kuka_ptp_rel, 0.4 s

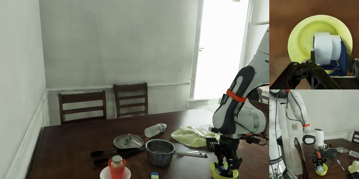R joints -40 8 0 -158 6 166 -98, 288 -260 64, 0 0 -100, -79 62 0, 55. Camera 185 565 578, 60 -77 -22, -79 -62 3

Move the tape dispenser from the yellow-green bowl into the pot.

PTP_REL {A1 0.25, A2 -10.48, A3 -1.05, A4 -0.91, A5 -2.68, A6 -9.51, A7 2.04}
GRIP(15.0)
